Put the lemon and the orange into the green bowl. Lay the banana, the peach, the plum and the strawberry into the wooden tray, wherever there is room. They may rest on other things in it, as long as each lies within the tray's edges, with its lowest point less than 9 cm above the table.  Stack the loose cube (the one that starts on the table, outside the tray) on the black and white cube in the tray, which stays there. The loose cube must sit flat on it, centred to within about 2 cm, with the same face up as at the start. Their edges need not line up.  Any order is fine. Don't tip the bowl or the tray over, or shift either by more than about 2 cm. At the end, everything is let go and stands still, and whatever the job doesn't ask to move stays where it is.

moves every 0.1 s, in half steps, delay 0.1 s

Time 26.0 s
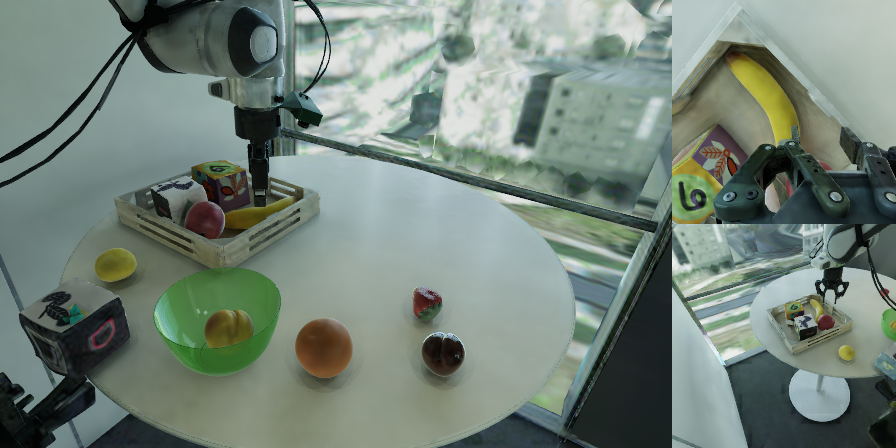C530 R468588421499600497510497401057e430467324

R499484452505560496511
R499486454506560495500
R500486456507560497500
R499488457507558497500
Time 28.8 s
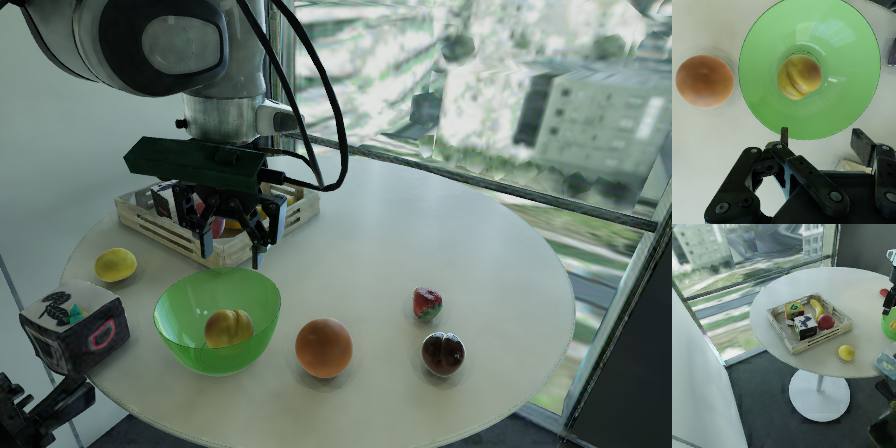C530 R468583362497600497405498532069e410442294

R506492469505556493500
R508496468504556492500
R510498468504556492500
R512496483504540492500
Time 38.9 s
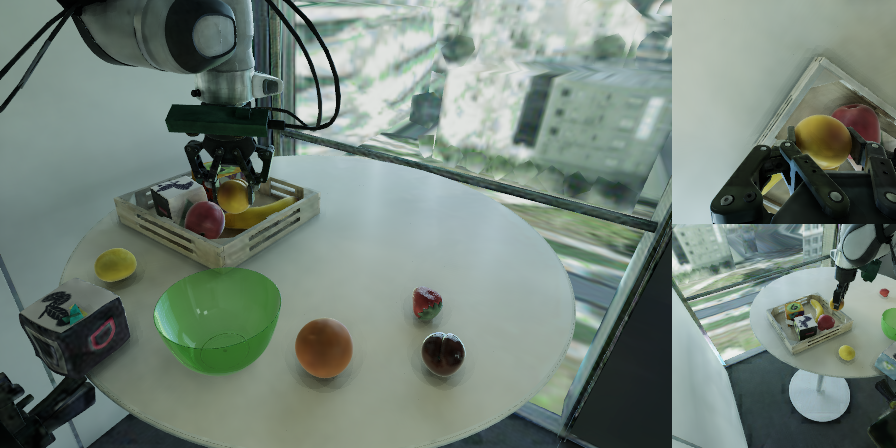C530 R459584414499600503400499498056e419457319

R508506596492460496490
R508508596492460496490
R510510598492460496490
R511516596495462497490
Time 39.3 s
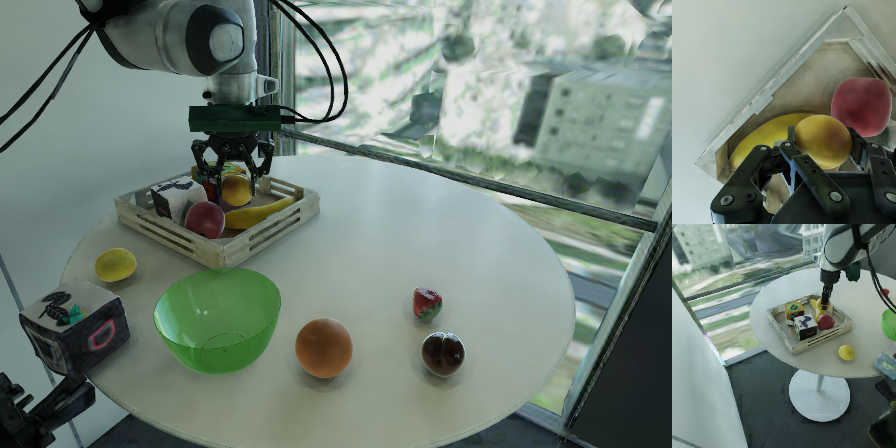C530 R458587426498600502402499480056e421464327

R513520595495464497490
R514530584493468495490
R517532571493474495490
R517526556493480495490
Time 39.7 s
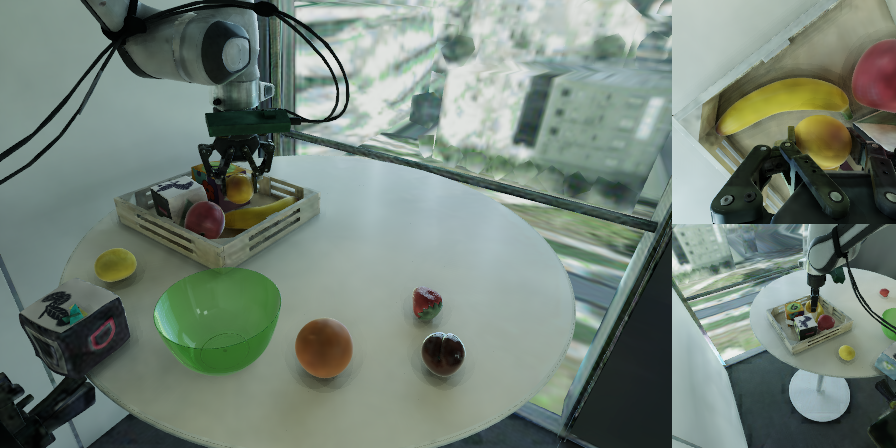C530 R456595440498600502407499463056e424475335

R520522538493486495490
R522516521493492495490
R522510511493494495490
R519502505493496495490
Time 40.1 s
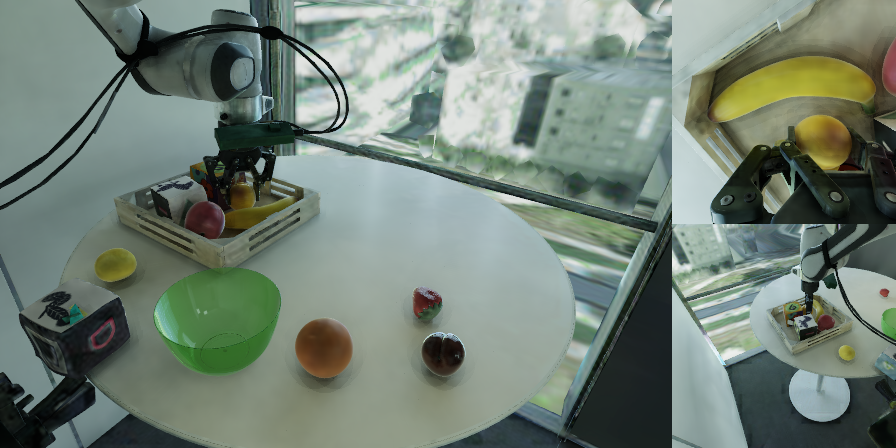C530 R456602444498600502409499458056e425483340

R518496503496496495490
R516500497493498495490
R515506496493498495490
R515510496493498495490
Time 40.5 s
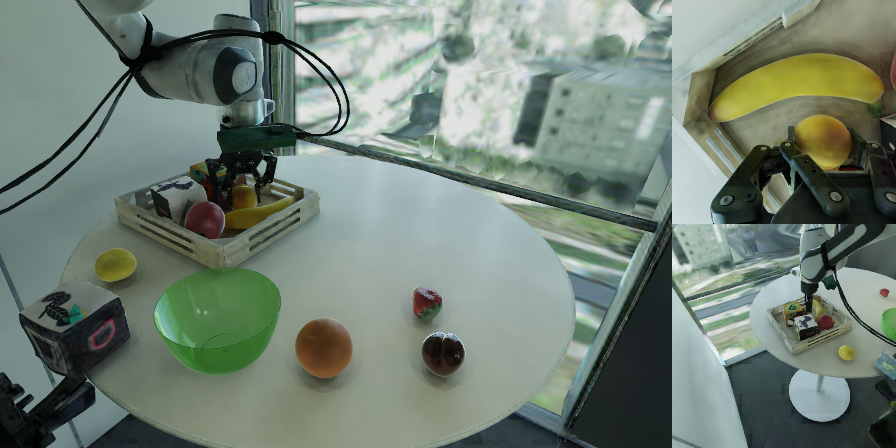C530 R457602445498600502409499458056e426484340

R514508491493498495490
R512504490493498495490
R512504490493498495490
R512504490493498495490
R512504490493498495514
R512504490493498495511
R512504490493498495511
R514502491495498494505
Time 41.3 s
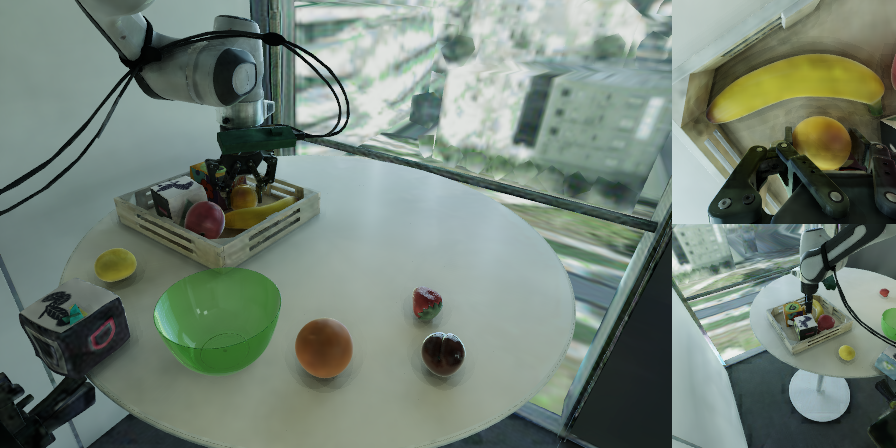C530 R457604444498600501410498457067e426484341

R513490497
R511480501
R510478502
R506484498
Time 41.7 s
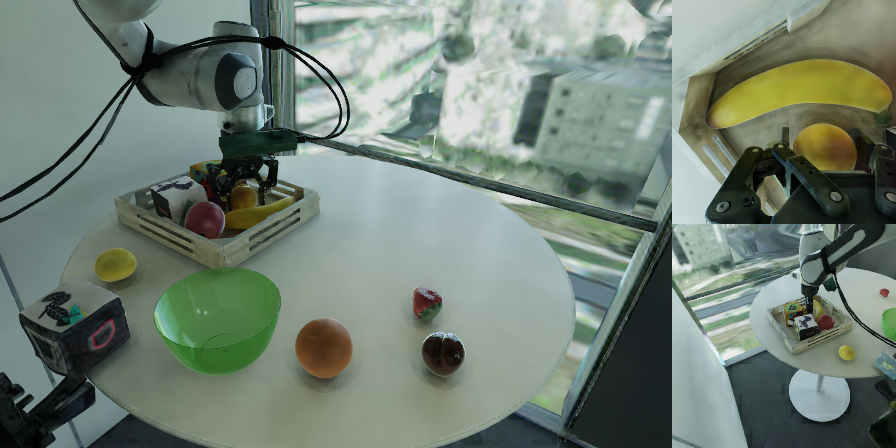C530 R458604444500600500410500456067e426485341

R501490494
R499494493
R497496493
R498496494
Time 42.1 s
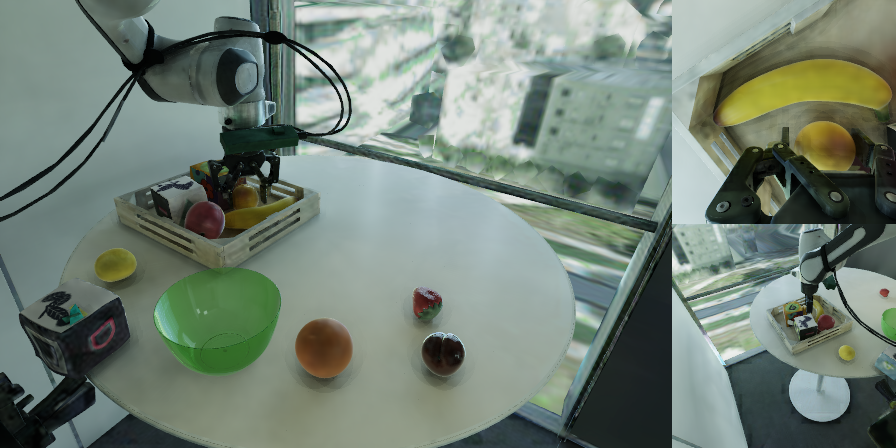C530 R459603445500600500410500457067e426485341

R498498494
R498500494
R498500494
R498502494
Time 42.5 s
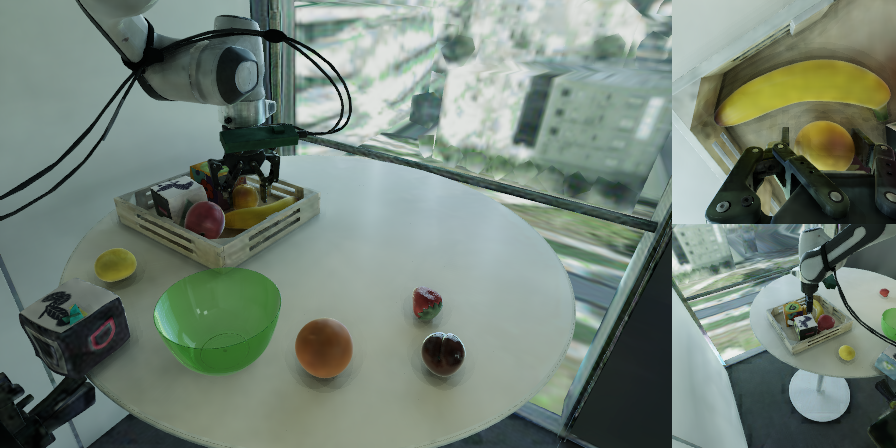C530 R459603444500600499410500457067e426485341

R496500495
hold
hold
hold
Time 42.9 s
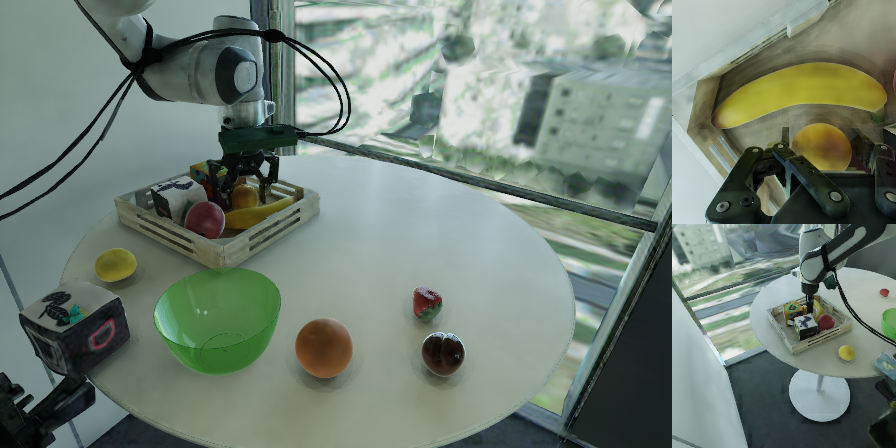C530 R458603443500600499410500457067e426484341

hold
hold
R501502504
R501502504
R501502504
R501502504
R501502504
R501502504
R501502504
R501502504
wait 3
